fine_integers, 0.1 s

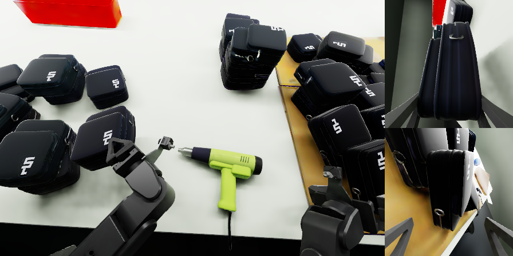R 288 -382 99, 46 -83 -31, -34 -48 81, 99. L 392 214 131, 69 69 -22, -9 -21 -97, 65. Base. Camera 218 26 547, 50 0 -87, 1 -100 0
28781,-38165,9888,19494,-570,7155,9856,39229,21405,13114,-17198,6303,-6224,6517,0,0,0

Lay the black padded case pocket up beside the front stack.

28767,-38151,9883,19501,-565,7166,9973,38495,21965,11429,-16441,5629,-5572,4240,0,1,-1
